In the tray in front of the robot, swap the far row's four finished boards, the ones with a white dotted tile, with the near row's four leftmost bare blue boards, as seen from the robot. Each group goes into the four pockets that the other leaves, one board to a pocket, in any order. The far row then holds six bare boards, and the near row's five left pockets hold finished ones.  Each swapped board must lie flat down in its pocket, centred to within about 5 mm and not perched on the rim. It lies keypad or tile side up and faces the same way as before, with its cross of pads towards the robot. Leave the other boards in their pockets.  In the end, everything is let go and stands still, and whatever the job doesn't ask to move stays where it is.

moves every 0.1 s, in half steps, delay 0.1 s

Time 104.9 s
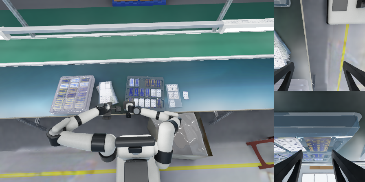C561 R484809388503580560400500506052e567749326 L445781351501600499502499400089e403686288

hold
hold
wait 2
R499508497
R499514497
R501512498
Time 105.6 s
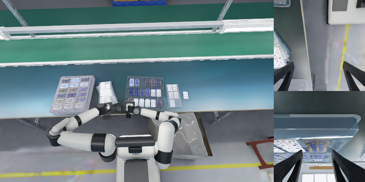C561 R484810387503580560400500505052e567750326 L445781351501600499502499400089e403686288

R498510499
R500508500
R499512497
R499510497
R500508500
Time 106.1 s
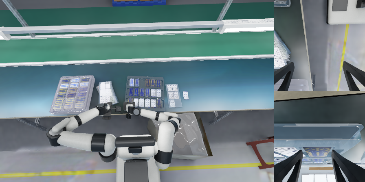C561 R484813387503580560400500505052e566751326 L445781351501600499502499400089e403686288

R499504502
R500502500
hold
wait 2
R498500499500500500487
R498500499498500499487
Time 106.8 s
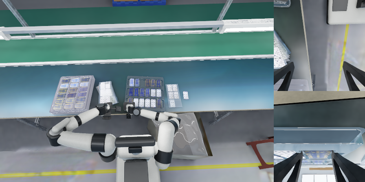C561 R484813387503580560400500505045e566751325 L445781351501600499502499400089e403686288

R498500499498500499494
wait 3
R504498502501500498506
R505498503
R505490503
R502480501
R504474500
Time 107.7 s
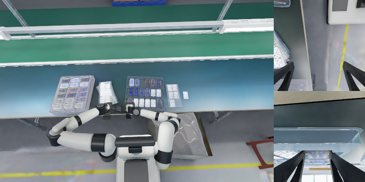C561 R484813387503581559400500505043e566751326 L445781351501600499502499400089e403686288

R502464501
R510466516
R520470532
R534476554
R537482565
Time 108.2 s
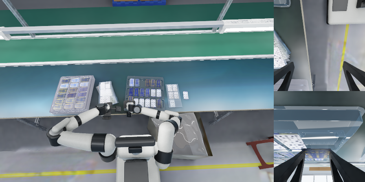C561 R486806391503581559400500505043e568747327 L445781351501600499502499400089e403686288

R531490551
R531494551
R531498555
R534496559
R527490558
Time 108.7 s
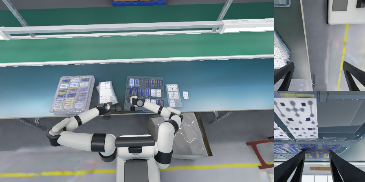C561 R495806405505581559400501506043e568743330 L445781351501600499502499400089e403686288

R527494560
R527494555
R527492558
R527492560
R527490558
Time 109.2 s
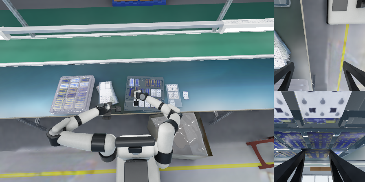C561 R502806418504581558400501505043e566740333 L445781351501600499502499400089e403686288

R527490558
R524492561501498503500
R524492556
R524492552
R515496543
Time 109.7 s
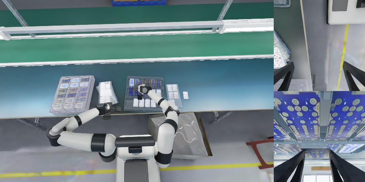C561 R510806432503581559400500506043e560737337 L445781351501600499502499400089e403686288

R515498538
R510494534
R501494521
R499496515
R504502515
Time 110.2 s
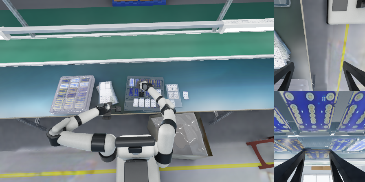C561 R513807438503581559400500505043e554735340 L445781351501600499502499400089e403686288

R507502517
R505500513
R497494510
R497498505
R498504504
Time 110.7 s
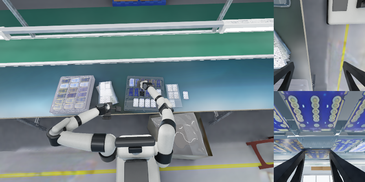C561 R514808441503581559400500505043e551734341 L445781351501600499502499400089e403686288

R499508502
R498506504
R498500504
R500498504
R500496504
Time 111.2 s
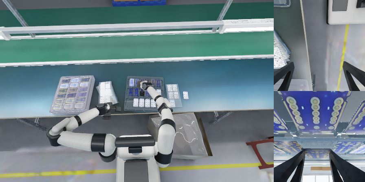C561 R514809441503581559400501505043e550734341 L445781351501600499502499400089e403686288

R500496504
R500496504
R500494504
R498496504
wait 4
R498506499
R499512497500502500500
R497512496
R502514496
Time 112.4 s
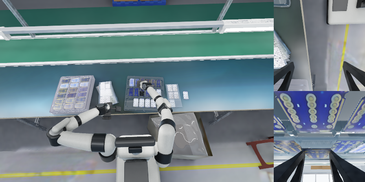C561 R513810441503580560400500505043e549735341 L445781351501600499502499400089e403686288

R504514500
R502514501
R499512497
R496508498
R498506499
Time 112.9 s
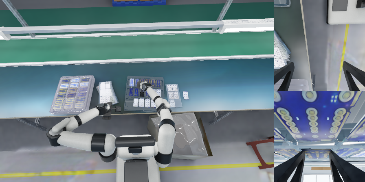C561 R514812441504580560400500506043e548735341 L445781351501600499502499400089e403686288

R498506499
R501504498
hold
R501504498
R501504498
hold
R502502496
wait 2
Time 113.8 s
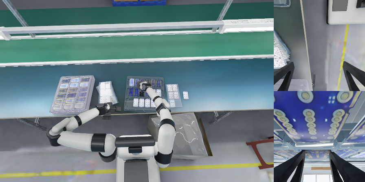C561 R514812442503580560400500506043e547735341 L445781351501600499502499400089e403686288

hold
hold
R501502498500500500514
R501502498500500500508
hold
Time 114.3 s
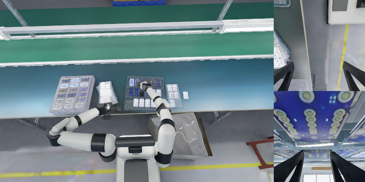C561 R513812442503580560400499506052e548736341 L445781351501600499502499400089e403686288

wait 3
R502500501
R504498500
R502484501
R504476500
R516462499
R527452495
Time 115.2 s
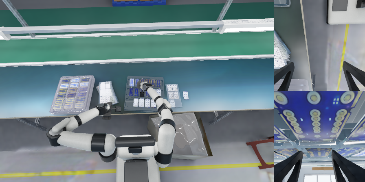C561 R515811440503581559400499506052e552735340 L445781351501600499502499400089e403686288

R554460489501500498508
R573472487501500498508
R561486490499500497506
R557490488
R553490482
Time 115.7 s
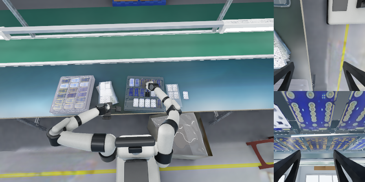C561 R529806436505581558400500507058e567733336 L445781351501600499502499400089e403686288

R561490481
R575494483
R570496480
R562492483501498503500
R564490482
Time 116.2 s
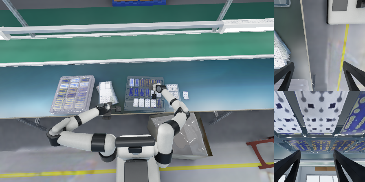C561 R546805431505581558400501507058e578730330 L445781351501600499502499400089e403686288

R567490481
R562492481499498502500
R564494482
R562492483
R561494481
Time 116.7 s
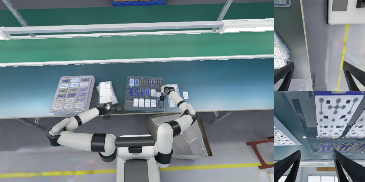C561 R563805425504582557400500507058e587726324 L445781351501600499502499400089e403686288

R563494480
R565492481
R565490485
R565492485500498500500
R563492484
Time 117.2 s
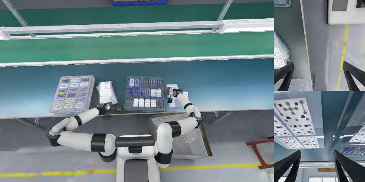C561 R579805419503582556400500506058e593722318 L445781351501600499502499400089e403686288

R565490485
R574492480
R573494482
R570492485
R571488488502500501500
